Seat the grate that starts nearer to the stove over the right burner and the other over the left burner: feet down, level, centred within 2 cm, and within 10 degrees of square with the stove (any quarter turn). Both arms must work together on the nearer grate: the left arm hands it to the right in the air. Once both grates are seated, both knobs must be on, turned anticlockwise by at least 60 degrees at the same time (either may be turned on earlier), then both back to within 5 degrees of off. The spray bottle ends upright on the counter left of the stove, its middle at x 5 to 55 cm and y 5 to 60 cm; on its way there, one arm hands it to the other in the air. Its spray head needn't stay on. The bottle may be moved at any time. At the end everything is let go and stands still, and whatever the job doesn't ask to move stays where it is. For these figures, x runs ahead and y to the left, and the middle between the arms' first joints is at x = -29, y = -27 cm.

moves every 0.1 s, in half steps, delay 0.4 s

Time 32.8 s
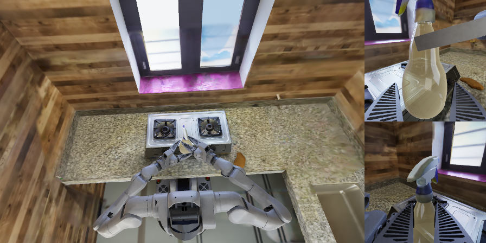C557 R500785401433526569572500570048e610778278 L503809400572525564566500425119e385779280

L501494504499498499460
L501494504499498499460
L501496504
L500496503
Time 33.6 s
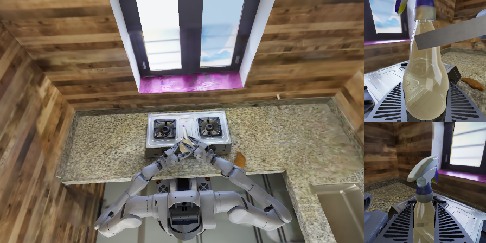C557 R500785401433526569572500570048e610778278 L504809401572525565567500426097e385780281

R502500496500500500529
R506500492500500500505 L503498497
R519494477
R530490464
R543498449494502503500 L486500500
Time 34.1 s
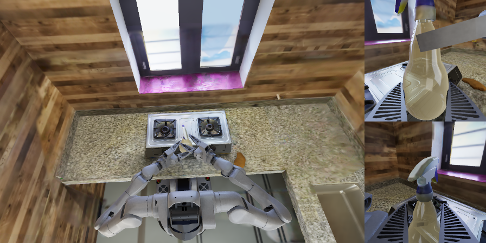C557 R500785401433526570572500569080e610778276 L503809401572525565567500426097e385780281

R554500444493506507500 L470500500500498500490
R557518452487514518500 L436504505501492501490
R556530464479522528500 L409508502501492501490
R557540482475532534460 L385514500499490501490
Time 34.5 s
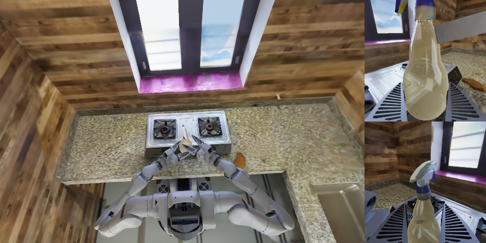C557 R507781396433525570572500569080e608775265 L503809401572524565567499426097e385779279

R551548493473538542460 L370518501496488501490
R554550502472540546466e430488431 L368520500496488501490
R558552503472542546489e434488444 L367518501497486503490
R557554502472540543495 L365516502499486501490
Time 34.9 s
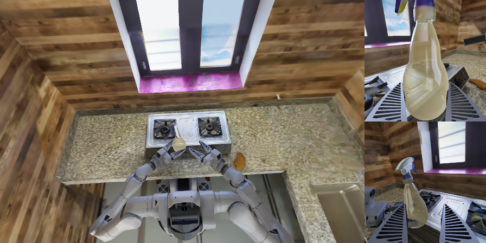C557 R518785389439522576579522557060e598771244 L485807404567523571572501431097e382773272

R555552501472540543500 L364514504499486499490
R554552502472540543500 L361510506499486499490
R554552502472540543500 L362508508499484499490
R554552502472540543500 L362510508500484500490
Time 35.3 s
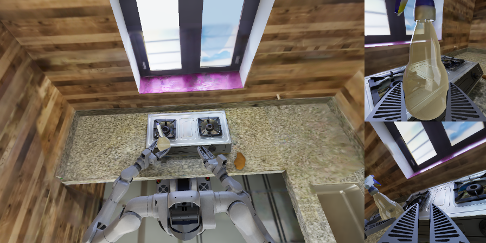C557 R528795389456521587578557526025e584769232 L457808406560524576579501438097e380765262

R554550502473540544500 L362512508499486501490
R551550505473540544500 L375532510500486500490
R548550505473540544500 L389550510500484500490e511526506
R541550509474540543500 L411578510500484500490
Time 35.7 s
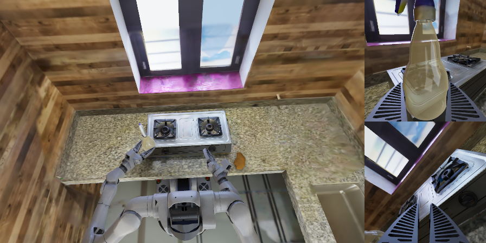C557 R538806389474529592558581491025e570770227 L429809408552524582585500447097e381763256

R535552514474540543500 L426596509501486501490
R526546519477536540500 L443604506501490501490
R518538522480532535500 L454600510503492500490
R508526517488522522500 L469586510503494500490
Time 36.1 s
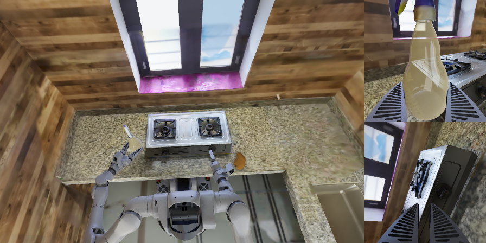C557 R548817390489542590524589461025e556774228 L407820409543525587590499456097e383767257

R504514513495514515500 L478570509
R503508506497506508500 L487548507
R497502503 L491532505
L496518504
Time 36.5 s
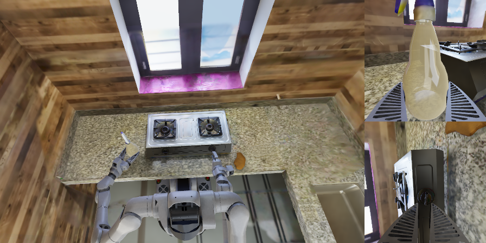C557 R552825392496553585495585447025e545780234 L399840409538526589592499460097e386775263

L499510501
hold
hold
hold
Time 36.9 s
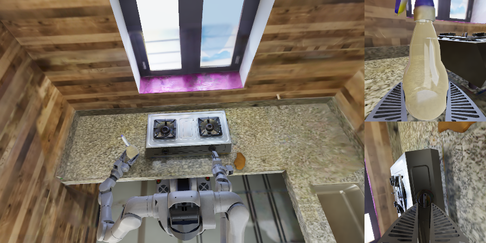C557 R552827393497554584488583446025e541782236 L397850410537525589592499462097e389781268

hold
hold
hold
hold
L501502499500500500525
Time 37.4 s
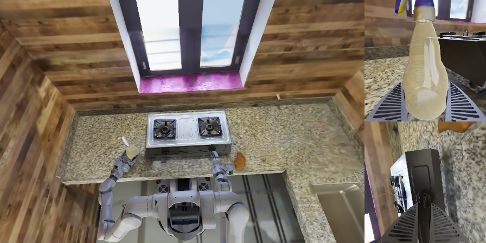C557 R552827393497554584488583446025e541782236 L396851410537525589592500462097e389781269

L501502499500500500525
L497500494500500500523
L496498490500500500505
L485494470
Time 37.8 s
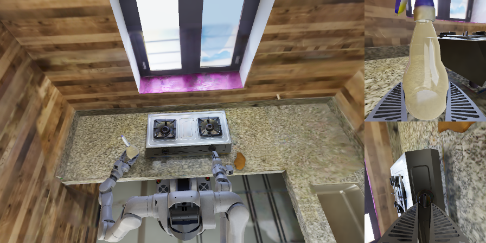C557 R552827393497554584488583446025e541782236 L396851410537525589592500461098e389781269

L476486454
L487476436502502511500
L496468425505506523500
L521460423508510544460
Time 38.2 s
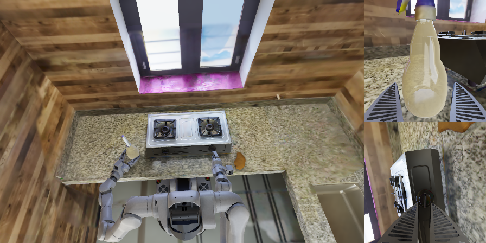C557 R552827393497554584488583446025e541782236 L396851408538525589592500461119e389780266

L544452429512514560460
L577442436516518573460
L594442445516518581460
L608452460509514574461
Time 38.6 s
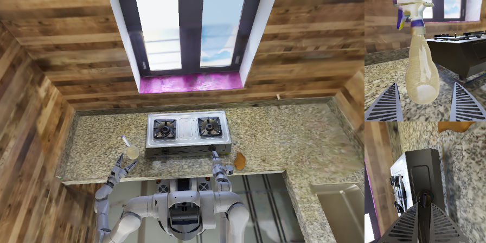C557 R552827393497554584488583446025e541782236 L395844395535527590590518459100e389773254

L609464473505510567485
L615470491499506561500
L623478506494500555500
L614478517494498549500
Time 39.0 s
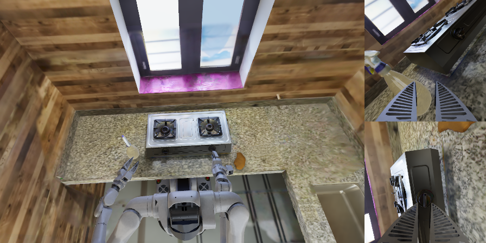C557 R552827393497554584488583446025e541782236 L413833385529536588559566453027e390761239

L564470519499498531500
L566462526500500533500
L594480519496502542500
L588466530499500542500e578646602
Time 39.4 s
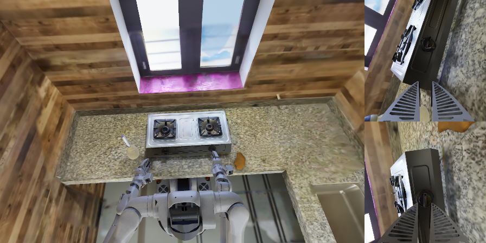C557 R552827393497554584488583446025e541782236 L439832383515550585524582448026e394763237

L561462530502498531500e580610571
L547468527503496521500e580584548
L535478522502496514500
L519492512500498506500
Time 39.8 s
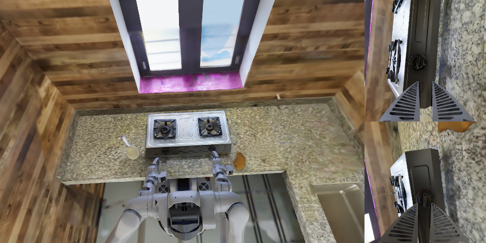C557 R552827393497554584488583446025e541782236 L454830385505555583504583445026e399779249

L507496507
hold
hold
hold
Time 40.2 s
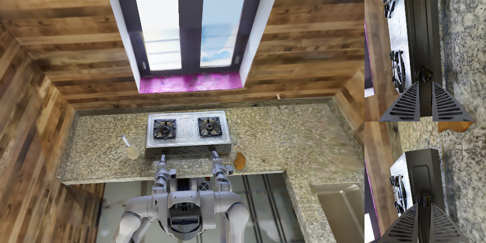C557 R552827393497554584488583446025e541782236 L461826388497555584495583445026e410792256

R501504507 L501504504
R501510513 L501506510
R502516523 L502510520
R503522530 L503514527
R505520531 L500516533
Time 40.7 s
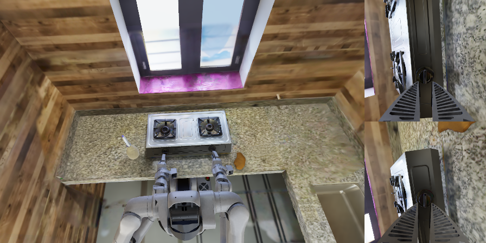C557 R552827394497554584488583446025e541783237 L461826389497555584495584445026e411793257

R505518528 L500516535
R505510520500500500483 L500512530
R502506511500500500483e514510509 L499508523
R501502504500500500495 L498504515501500501483
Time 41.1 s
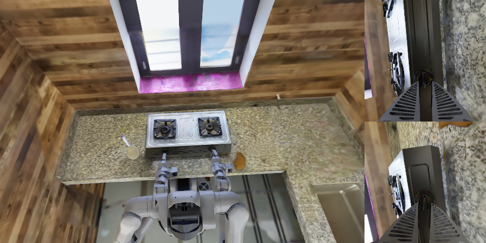C557 R551831399497554584488583446025e541787241 L462830393497555583495583445026e412795260

L497500511501500501483
L497498506500498500494
hold
hold
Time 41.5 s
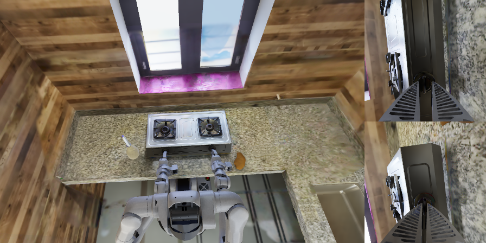C557 R552832401497555584489583446006e542789244 L463832397497555583495583445015e413797264

hold
hold
R500500500500496494500 L499500501500496494500
R500500500500494489500 L499500501500494489500
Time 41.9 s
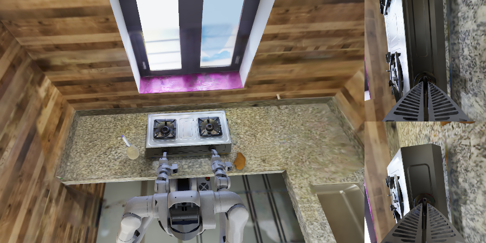C557 R552832401497555584489583446006e543789244 L462832398497555583495583445006e414797264

R500500500501484475500 L497500500502484476500
R501500501501478466500 L496500498503476465500
R500500500501472458500 L496498498501470458500
R500500500503468451500 L496500498502468452500
R500500500502466449500 L496500498502466449500
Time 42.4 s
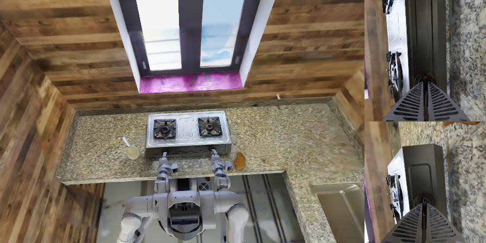C557 R552832401497555584498584445007e547790244 L463832398497555584505584445007e417798263

R500500500502466449500 L494500497500466450500
R500500500502466449500 L494500497500466450500
R500500500502466449500 L496500496500466450500
R500498500502466449500 L496500496500466450500
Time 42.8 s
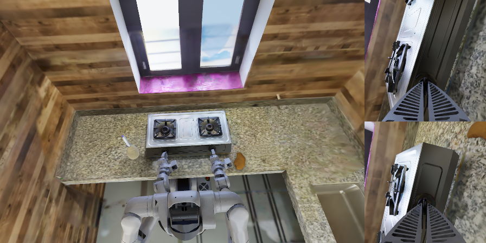C557 R552833402497554584536579450007e559790244 L463832398498554584542577452007e426799258

R501498499502468449500e555494515 L496502496500466450500
R501498499502470455500e546494514 L496502496502470455500
R500500500501474460500 L496502496501474460500
R500500500502482470500 L497502494500482473500
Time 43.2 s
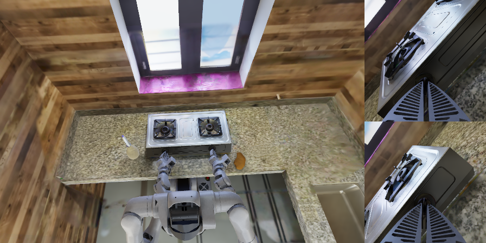C557 R552833402497554584567563462007e571790246 L463832399497554584572559464007e437798253

R500498500501488480500 L497502494499488482500e510496496
R501498499499494490500 L497502497499494490500e493502501
L497502497
L497502497
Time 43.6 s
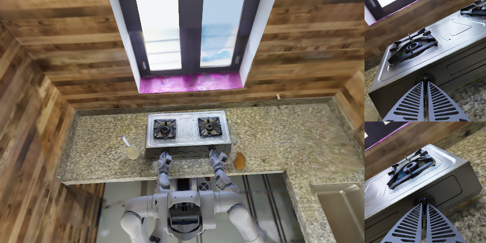C557 R552833402497554584590538479007e581788249 L463832398497554584593533482007e449795248

L497502497
L497502497
hold
hold
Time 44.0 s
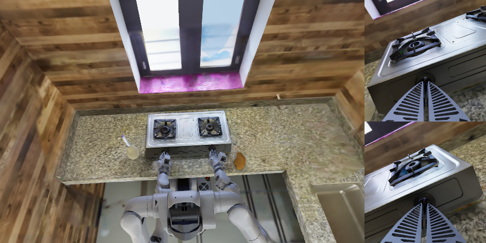C557 R552833401497555584592535481007e583788250 L463832398497554584595529485007e450795248

hold
hold
R501500501501502504500 L500500500500502506500
R501500501501506510500 L500500500500506508500
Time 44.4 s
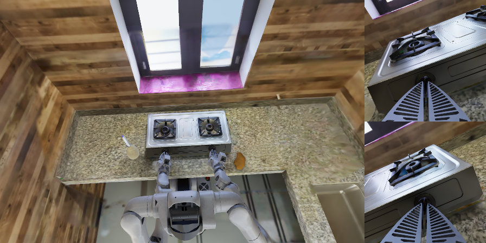C557 R552833401497555584592534481007e582788250 L463832398497555584594529484007e449795248

R500500500499514523500 L500500500499512520500
R499502499497520532500 L500500500500518530500
R499504499497526541500 L499500501500524538500e421520538
R499504499498530545500 L499500501498528545500e412520549
R499502499498532548500e416508480 L500500503497530547500
R499502499498532548500e414506484 L500500503498530545500
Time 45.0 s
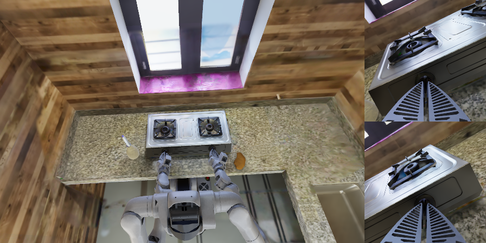C557 R552832402497554584585546473007e577789248 L463832398497555584589540477007e443797251

R497502500500532550500 L500500503501530545500
R497502500500532550500 L500500503500530547500
R497502500498530548500 L500500503500530547500
R497502500498530548500 L501500504498530545500
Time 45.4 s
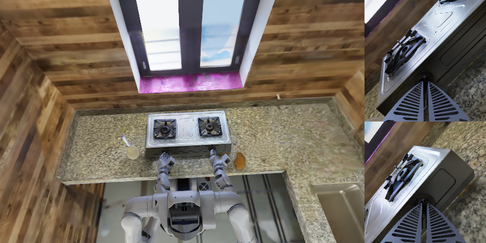C557 R553832402497555584558569457007e564790245 L463832398497555583565564460007e428800259

R497502500498532548500 L503500503498532545500
R497502500498532548500 L504498504500532547500
R497502500499528542500 L506500503500528541500e470490515
R497502500499524537500 L506500503500524535500e477492511
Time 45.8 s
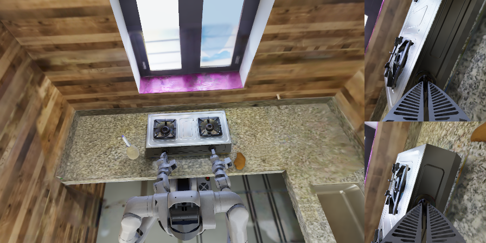C557 R553832402497554584521582447007e550790245 L462832397496555583532579449007e416799267

R497500500499518528500 L506500500499516525500
R497500500498512518500e506500497 L503500500499512517500
R497500500500506508500e520504495 L504500502500506508500
L506502500
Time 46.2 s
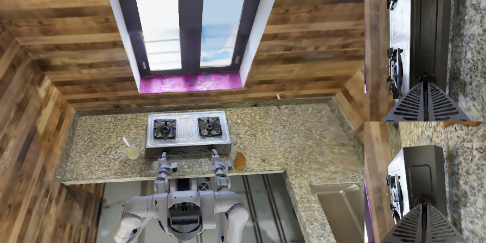C557 R553832401497554584485583446007e540789245 L462832398497555584499584445007e409797271

L504500502
hold
L504500499
L506500500
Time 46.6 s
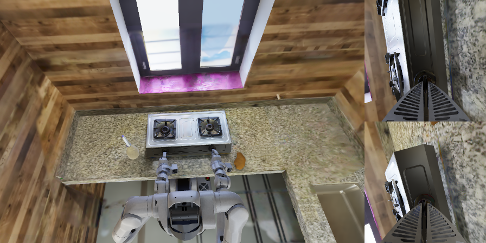C557 R553832401498555584477581446008e538789245 L462832398496555583491583445007e407796272

L504500502
hold
R499500501500498500520 L503500500500502500522
R497500500500498500520 L504500499500502500522
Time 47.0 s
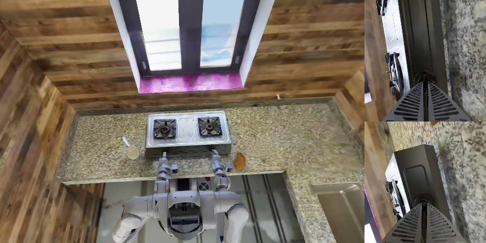C557 R553832401498555584476581446008e539789245 L462832398496555583490583445007e407796272

R500500497500500500510 L504500496500500500512
R500498494 L502498493
R501490480e522488477 L504490477
R501482469e525480466 L504482466
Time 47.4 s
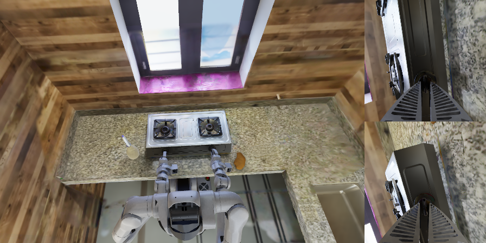C557 R552832401497554584476581447021e539789245 L462832398496555583490583445021e407796272

R503478459 L504480458
R502476455 L503478453
R501484463 L501484460e501488458
R498492474 L501492472e503490462
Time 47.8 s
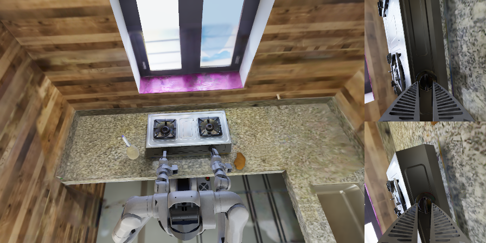C557 R552830398497554584476581447026e541786241 L462829395496554584490583446028e407796270

R496496487 L502496485
R496498493 L500498494
R497500497
hold
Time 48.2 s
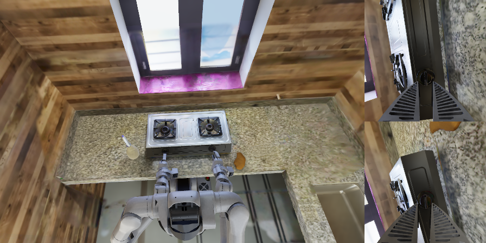C557 R553826392498554584476581447026e542781235 L463826388496555583489583445028e407794264

hold
hold
hold
hold
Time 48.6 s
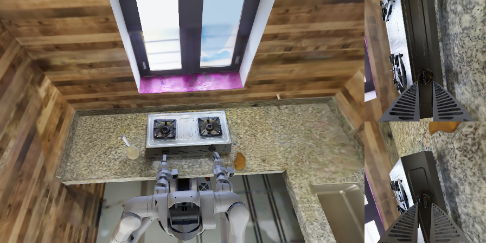C557 R553826391498554584476581447026e542780234 L463826387496555583489583445028e408794263

hold
hold
hold
hold
